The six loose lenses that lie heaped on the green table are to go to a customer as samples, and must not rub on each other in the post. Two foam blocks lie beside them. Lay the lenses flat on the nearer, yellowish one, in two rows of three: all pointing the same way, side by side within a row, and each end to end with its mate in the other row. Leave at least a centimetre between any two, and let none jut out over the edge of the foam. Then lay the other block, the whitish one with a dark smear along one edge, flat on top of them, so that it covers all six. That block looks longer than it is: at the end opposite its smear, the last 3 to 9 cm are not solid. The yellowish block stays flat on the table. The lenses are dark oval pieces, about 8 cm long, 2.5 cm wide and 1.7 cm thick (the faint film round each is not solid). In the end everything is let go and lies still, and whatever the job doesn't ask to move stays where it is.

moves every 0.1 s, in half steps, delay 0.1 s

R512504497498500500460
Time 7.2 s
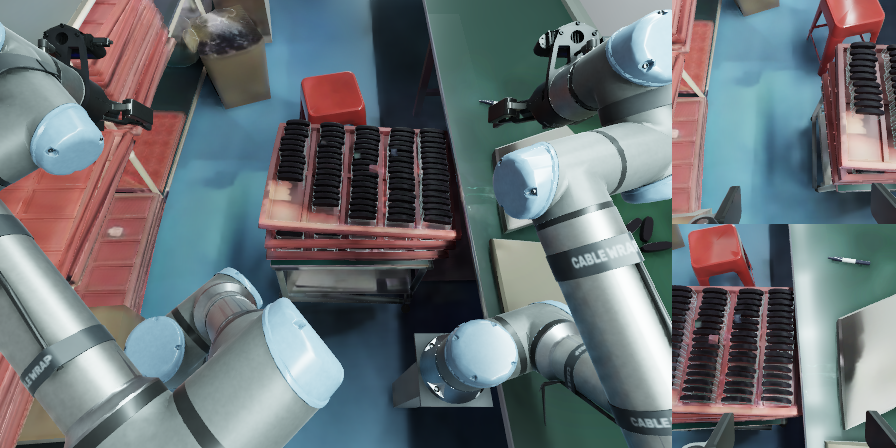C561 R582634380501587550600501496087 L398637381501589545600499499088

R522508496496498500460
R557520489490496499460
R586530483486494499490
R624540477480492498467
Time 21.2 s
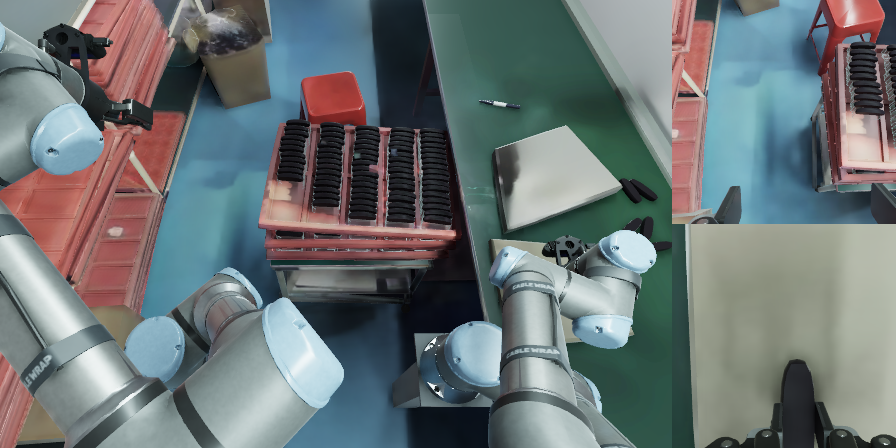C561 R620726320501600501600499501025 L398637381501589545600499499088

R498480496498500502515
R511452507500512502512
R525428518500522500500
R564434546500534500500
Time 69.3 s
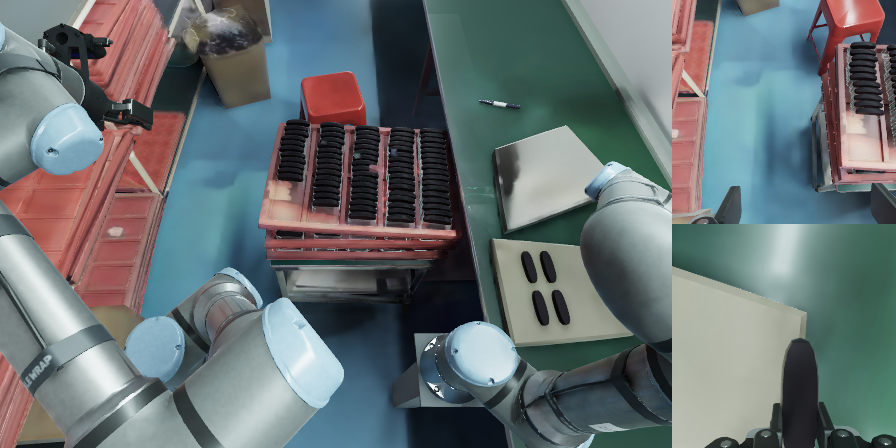C561 R663715338499600499598501519026 L398637381501589545600499499088

R357518337502528498490
R390544374500526498490
R421566411500524500490
R454570446500518500490
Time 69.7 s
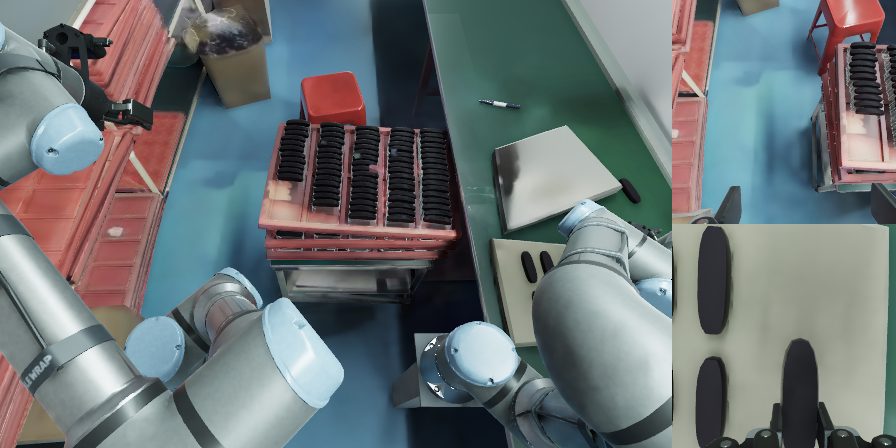C561 R649718322499600500600501509026 L398637381501589545600499499088

R476564472500512500490
R487548485500508500490
R495534494
R498520496
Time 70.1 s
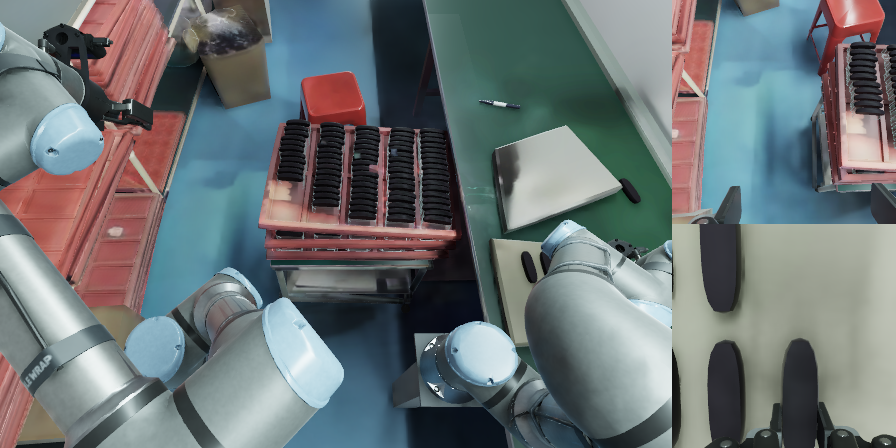C561 R645726317499600500600501503026 L398637381501589545600499499088

R500512498
R500506500
hold
hold
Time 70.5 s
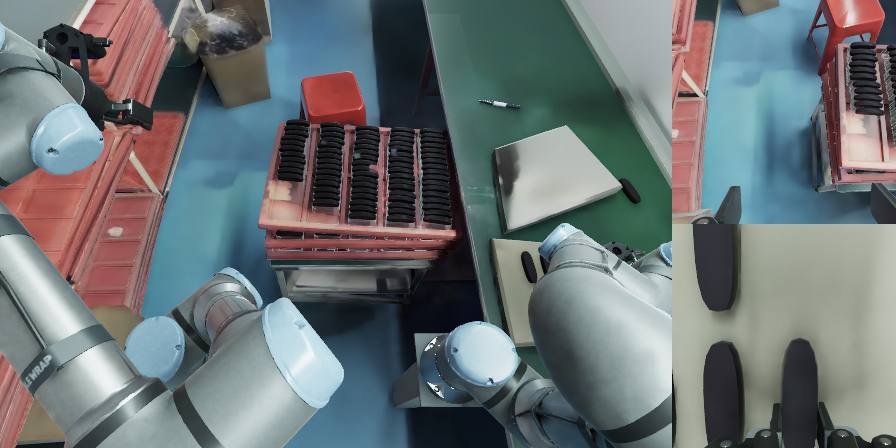C561 R645727317499600500600501502026 L398637381501589545600499499088

hold
hold
R500500500500500500515
R500498500500500500515
R500488500500500500515
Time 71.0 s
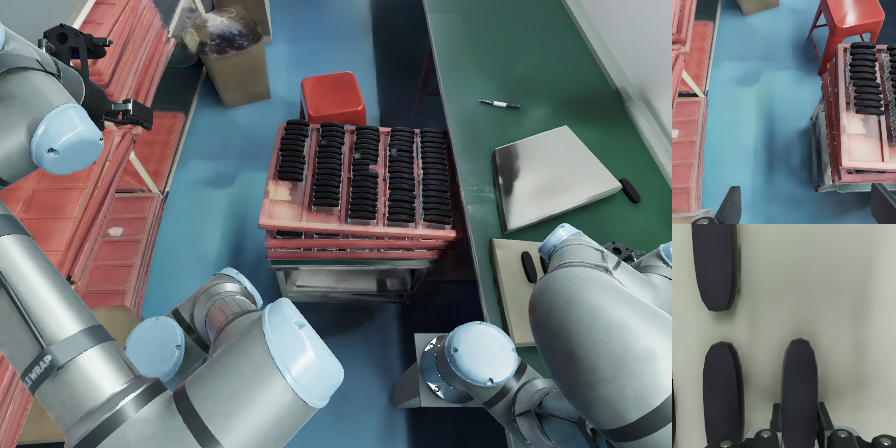C561 R645727317499600500600501502026 L398637381501589545600499499088

R500476500500500500515
R511448513500496500511
R522422528500494500500
R552430569500492500500
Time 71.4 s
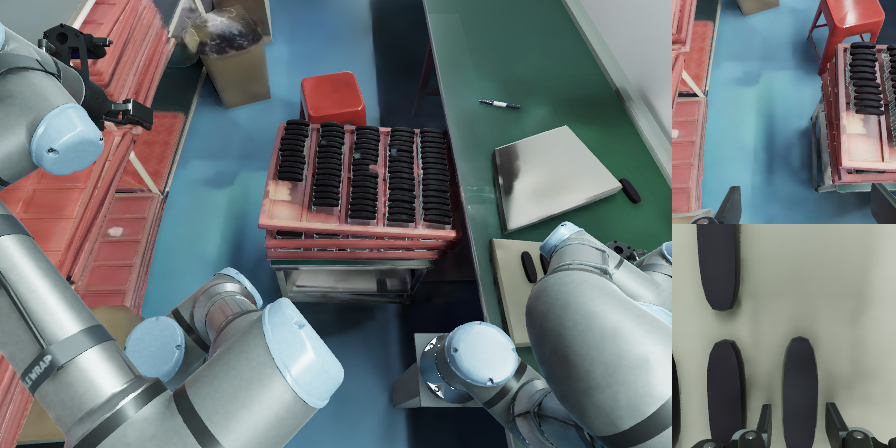C561 R645725317499600500600501502040 L398637381501589545600499499088

R579444607500490500500
R604464639500490500500
R619480659500490500500
R628490670500488500500
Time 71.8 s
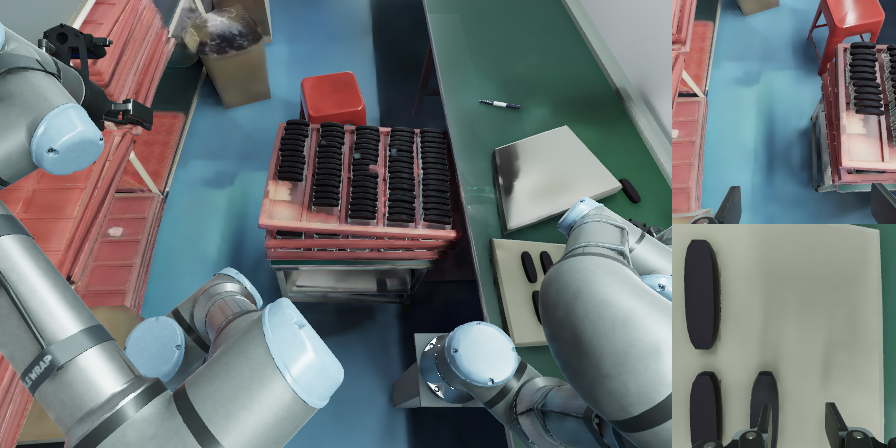C561 R655717330499600500600501506040 L398637381501589545600499499088

R631494676500488500500
R633498678500488500500
R633500678500488500500
R633500678500488500500
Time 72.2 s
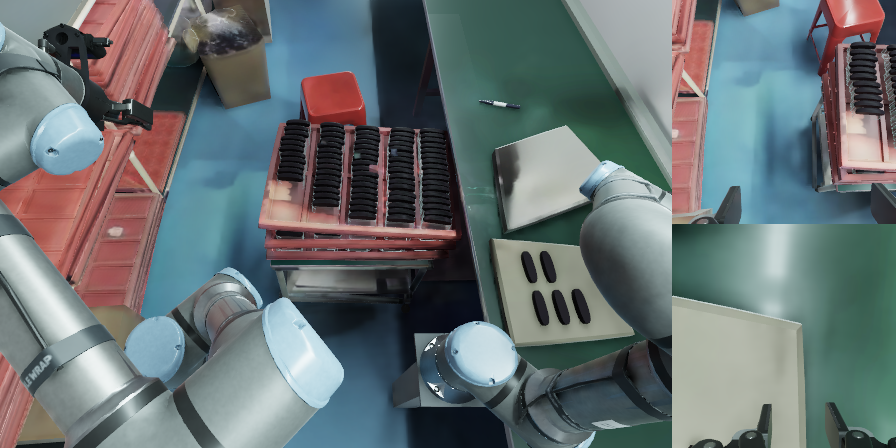C561 R671717351499600500599501511040 L398637381501589545600499499088

R633500678500488500500
R633500678500488500500
R633500678500488500500
R633500678500488500500
